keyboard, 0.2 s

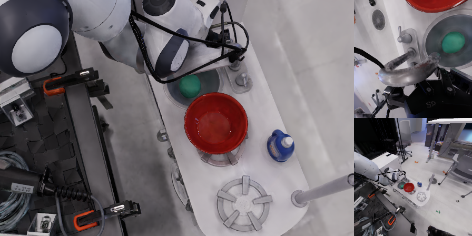R 96 1072 460, 39 92 8, -91 39 -10, 48. Camera 1130, 0 97 25, 100 0 0

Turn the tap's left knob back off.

-
